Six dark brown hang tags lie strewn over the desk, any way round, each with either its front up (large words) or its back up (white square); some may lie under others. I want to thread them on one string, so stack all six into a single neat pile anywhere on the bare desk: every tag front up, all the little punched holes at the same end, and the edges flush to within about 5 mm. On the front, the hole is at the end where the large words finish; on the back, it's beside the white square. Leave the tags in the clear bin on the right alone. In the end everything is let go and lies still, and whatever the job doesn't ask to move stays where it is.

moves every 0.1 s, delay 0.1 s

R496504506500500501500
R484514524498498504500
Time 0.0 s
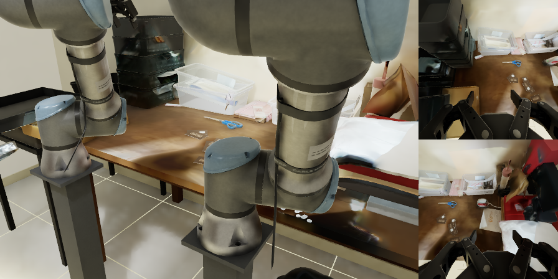C523 R576527475525589538584500445088 L422526573527588538583499444088

R464530549496497508500
R437550575493495512500
R406569595489494516500
R418559578491495513500
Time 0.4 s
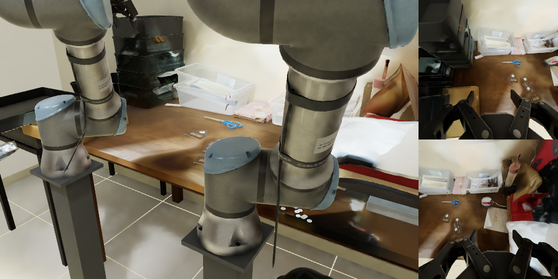C523 R568533485519591536585503447088 L422526573527588538583499444088

R394572579488495514500
R418554555490496509500
R392568555487496510500
R416553539490497507500
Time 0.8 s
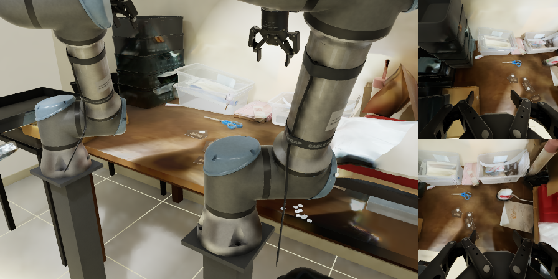C523 R545548503507596529586508450088 L422526573527588538583499444088

R389568537486496507500
R413553525489497505500
R390567520486497504500
R377575509484497503500
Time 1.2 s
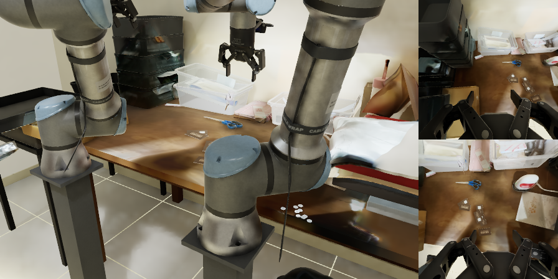C523 R522563512501598519587508452088 L422526573527588538583499444088

R399562504487498502500
R396564495486498500500
R408558488488498499500
R424548487490498499500
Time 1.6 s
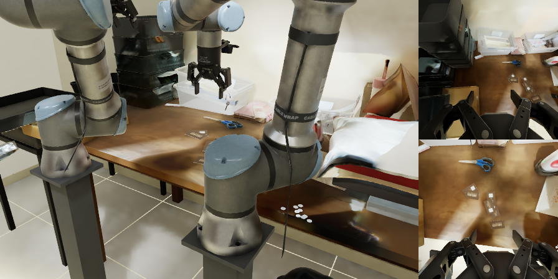C523 R496578514499600507588504453088 L422526573527588538583499444088

R447535489493499499500
R468522492496499499500
R483512495
R492506498
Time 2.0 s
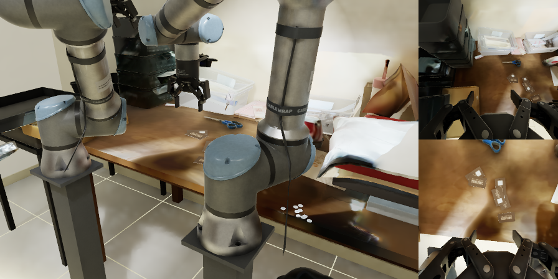C523 R481588511500600501589501454088 L422526573527588538583499444088

R496503499
R498502499
hold
hold
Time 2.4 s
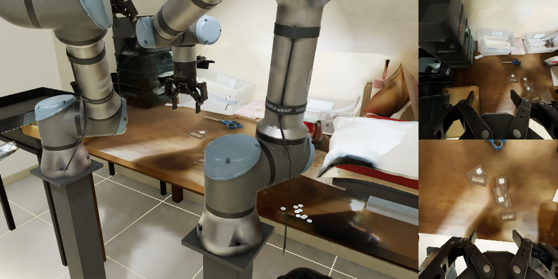C523 R480589510500600500589500454088 L422526573527588538583499444088

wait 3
R501500502500501500500
R500501505500504500500
R499503510500509500500
R498505516500515500500
R497507523500521500500
R497510529501527500500
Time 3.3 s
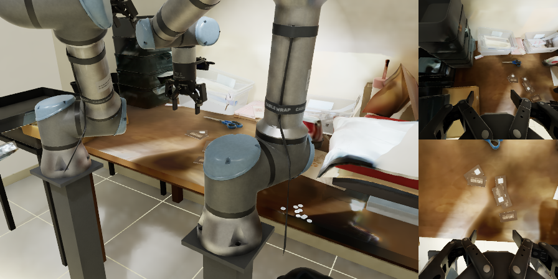C523 R480590512500600500586499449088 L422526573527588538583499444088

R497513535501532500500
R498516540501537500500
R498520544501542500500
R499523548501545500500
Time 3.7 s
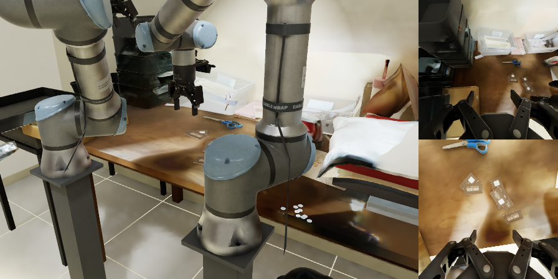C523 R479593519501600500570500429088 L422526573527588538583499444088

R500527550501548500500
R502530552501550500500
R503533553501551500500
R505536553502552500500
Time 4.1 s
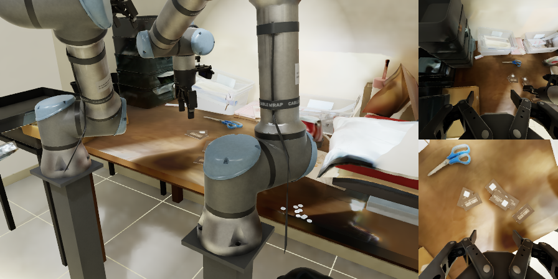C523 R478599531501600500537500407088 L422526573527588538583499444088

R506538553502552500500
R508539551502551500500
R509539549502549500500
R510539545501547501500
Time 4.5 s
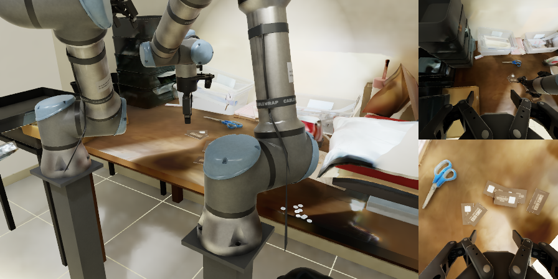C523 R479609543501600501495501400088 L422526573527588538583499444088

R510538542501543501500
R510536538501540501500
R509533533501535500500
R508528528501530500500
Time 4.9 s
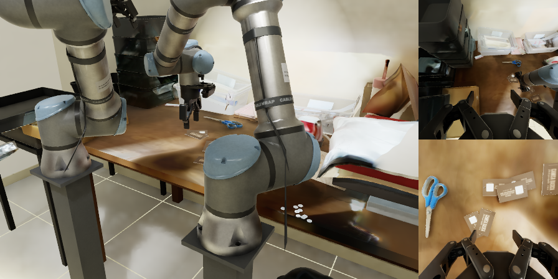C523 R482618553502600501459502409088 L422526573527588538583499444088

R507523522501524500500
R506516516501518500500
R504510511501511500500
R502505507501507500500
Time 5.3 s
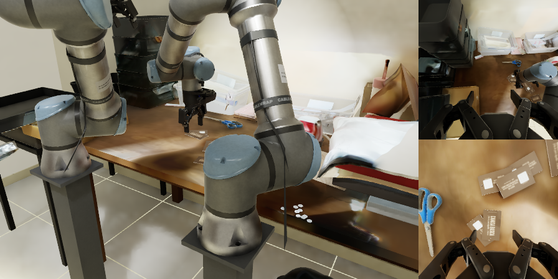C523 R483624559502600502440502420088 L422526573527588538583499444088

R501502505501503500500
R500501503
R500500502
hold
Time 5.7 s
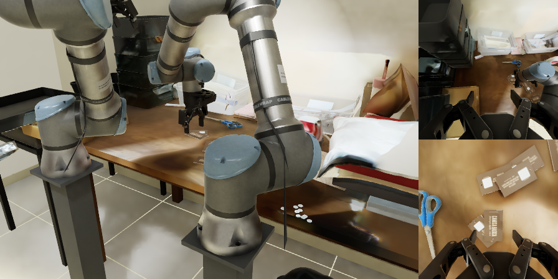C523 R484625560502600502437503422088 L422526573527588538583499444088

hold
hold
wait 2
R500501500499500500472
R500502499499500500472
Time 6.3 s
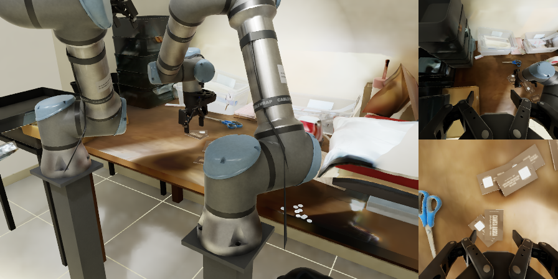C523 R483625560502600503437503422088 L422526573527588538583499444088

R501503499499500500472
R500503499
R500504499500500500480
R500504499
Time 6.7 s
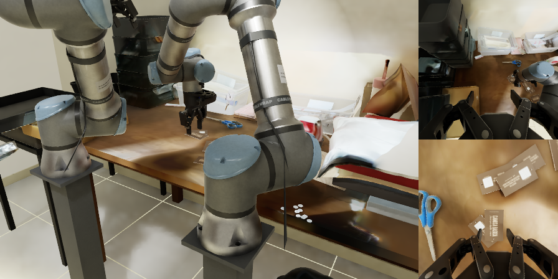C523 R484626560502600502437503422062 L422526573527588538583499444088

R500504499
R500505499
R500506498
R500506499
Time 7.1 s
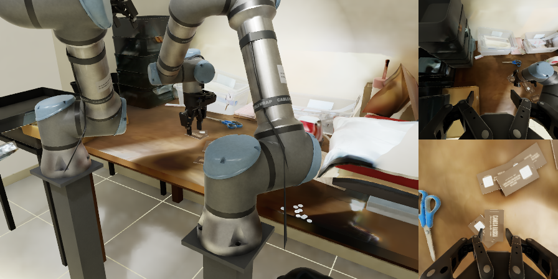C523 R484626560502600502437503422060 L422526573527588538583499444088

R500506499
R500505499
R500505498
R500504498
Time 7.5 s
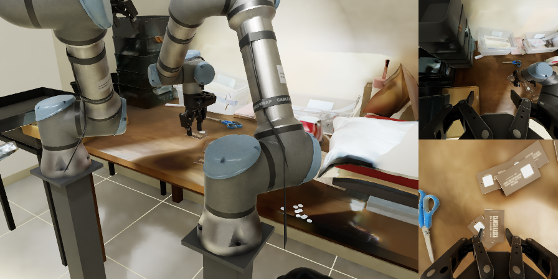C523 R484627560502600502437503422060 L422526573527588538583499444088

R500503498
R500503498
R500502498
R500502499
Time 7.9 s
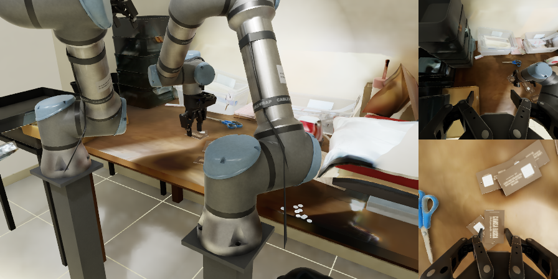C523 R484628560502600502437503422060 L422526573527588538583499444088

hold
hold
hold
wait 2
R500499500500500500481
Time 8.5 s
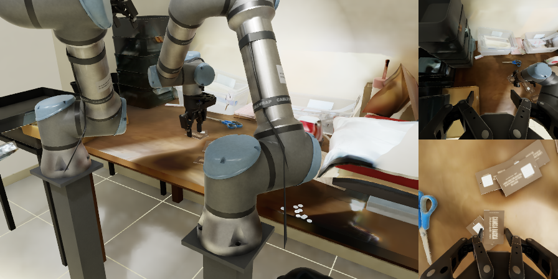C523 R484628560502600502437503422060 L422526573527588538583499444088

R500499500500500500481
R500499500500500500481
hold
R500499500500500500489
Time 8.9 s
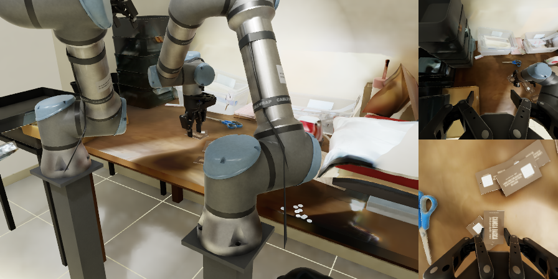C523 R484628560502600502437503422050 L422526573527588538583499444088

R500499500500500500492
R500493500499500501492
R500487500499500501492
R500481500498500502490
R500476501
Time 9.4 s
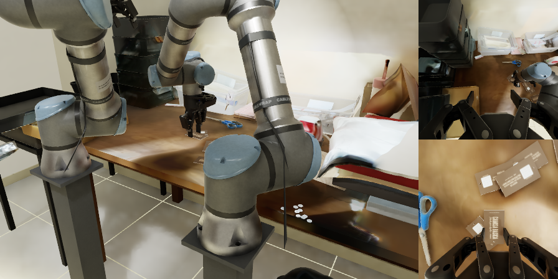C523 R484628560502600501437502422049 L422526573527588538583499444088

R500478502
R500483502
R500488502
R500492502
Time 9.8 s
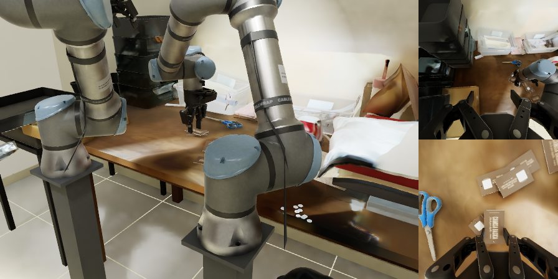C523 R484623560501600500437500422049 L422526573527588538583499444088

R500494502
R500496501
R500498501
hold
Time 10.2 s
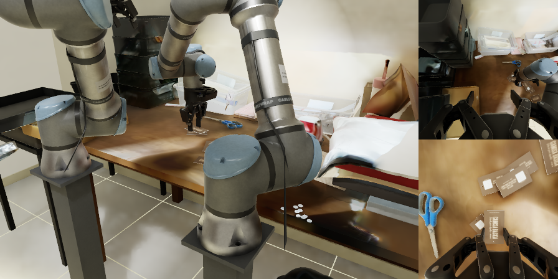C523 R484622560501600500437500422049 L422526573527588538583499444088

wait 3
R498500494500499500490
R496499477499496500490
R493497453499492500490
R492495425499487500490
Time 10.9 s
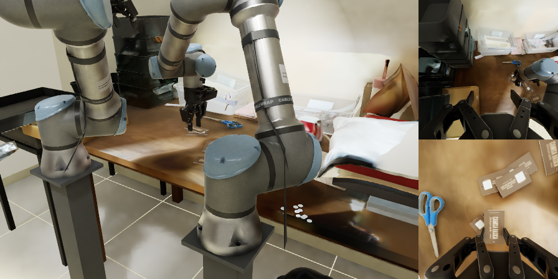C523 R483621558500600500438500422049 L422526573527588538583499444088

R494496401500483500490
R498498383500480500490
R504502374500479500490
R510506376500480500490
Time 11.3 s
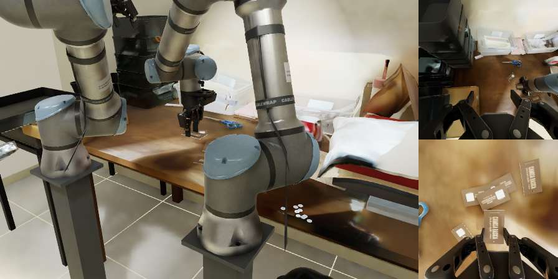C523 R482620537500600500448500414049 L422526573527588538583499444088

R514509389500482500490
R513510414500486500490
R510508442499491500490
R507506465499494500490
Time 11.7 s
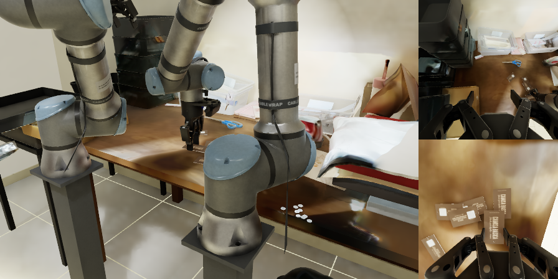C523 R485621511500600500462500408049 L422526573527588538583499444088

R504503481499497500490
R502502491
R501501495
R500501497
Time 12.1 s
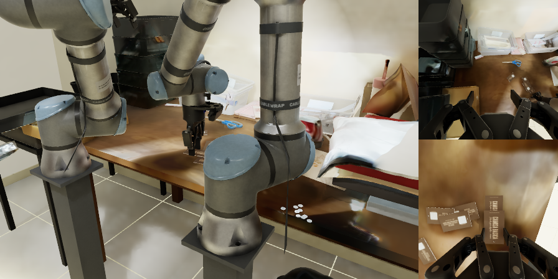C523 R486622505500600500465500406049 L422526573527588538583499444088

R500501498
hold
hold
hold
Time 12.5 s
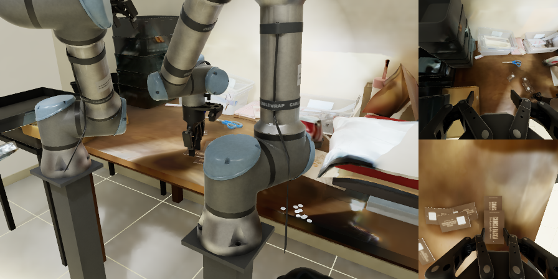C523 R486622504500600500465500406049 L422526573527588538583499444088

hold
R506502499
R511504497
R516506495
R519507494
R519508494
R519507494
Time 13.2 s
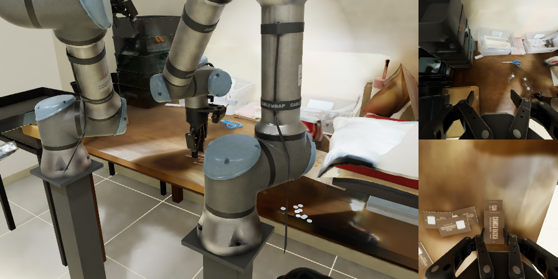C523 R490624503500600499465499406049 L422526573527588538583499444088

R518507494
R516506495
R512507496
R508508498
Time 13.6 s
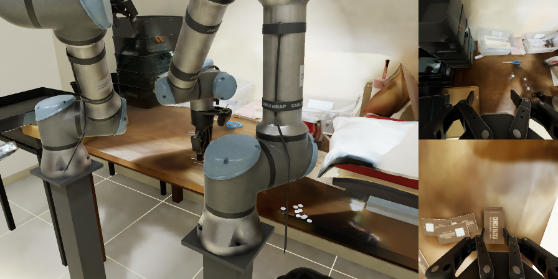C523 R494625502500600499465499406049 L422526573527588538583499444088

R504507499
R502506500
R502505500
R501503500
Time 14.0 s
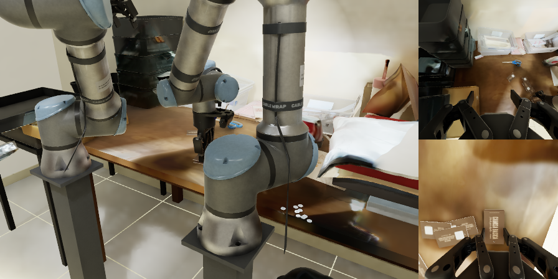C523 R495627501500600500465500406049 L422526573527588538583499444088

R501503500500500500514
R501502499500500500511
R501502499500500500511
R501501499500500500511
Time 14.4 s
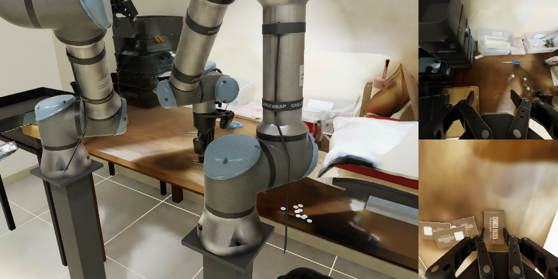C523 R495627501500600500465500406049 L422526573527588538583499444088

R500494500500500500510
R500488500
R500482500
R499476502
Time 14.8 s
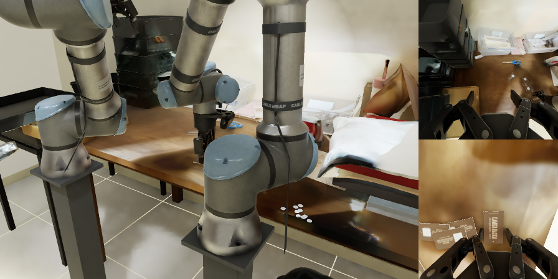C523 R496627501500600499465499406060 L422526573527588538583499444088

R499478502
R499483502501523500500
R499488502501547500500
R499492502501569500500
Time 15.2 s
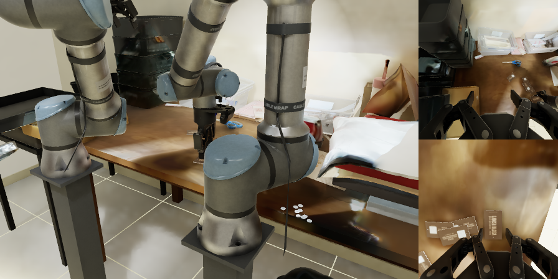C523 R496623501500600499460499408060 L422526573527588538583499444088

R499494502501583500500
R499495502501567500500
R499496502501548500500
R498496502500528500500
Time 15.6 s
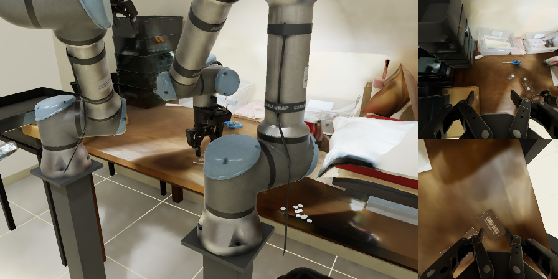C523 R496622501500600499417500445060 L422526573527588538583499444088

R498497502500515500500
R498497502500507500500
R498497502501503500500
R499498501
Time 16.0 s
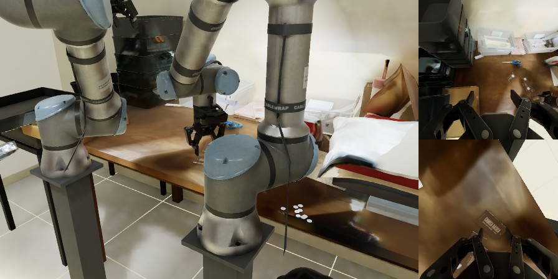C523 R496621501500600499408500461060 L422526573527588538583499444088

R499498501
R499498501
hold
hold
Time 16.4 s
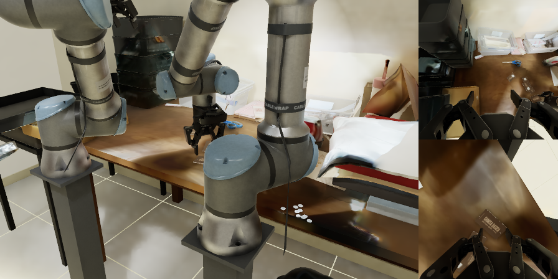C523 R495621501500600500408500462060 L422526573527588538583499444088

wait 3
R501500509499505500500
R503501534499517500500
R508503565499532499500
R515509592500545499500
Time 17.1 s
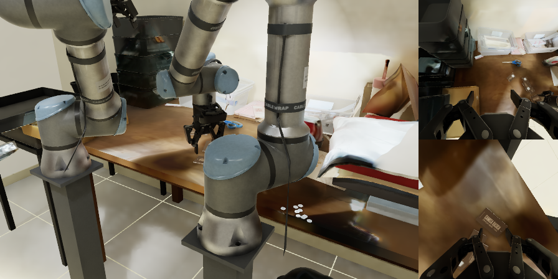C523 R495621504500600500406500466060 L422526573527588538583499444088

R522514603500550499500
R524516592500545499500
R520514566500533499500
R514510541500520499500
